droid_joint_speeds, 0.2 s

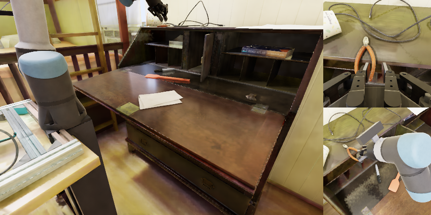R joints -182 -81 103 -156 -83 -7, 678 139 292, 70 9 -71, 13 -99 0, 24. Camera -102 -600 272, 63 61 -48, 69 -72 -1

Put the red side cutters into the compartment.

[0.03, 0.14, -0.08, -0.06, -0.01, 0.01, 0.72]
